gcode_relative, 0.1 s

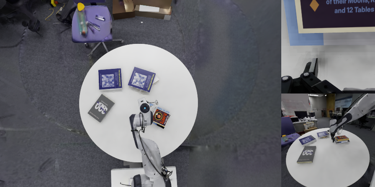R 721 -29 6, -1 -1 -100, -87 49 0, 87. Camera 745 2 1168, 10 -1 -99, -4 -100 0

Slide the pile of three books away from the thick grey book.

G91 G1 X-2.8 Y-5.2 Z-0.2 A0.0 B0.0 C0.0 S87.6
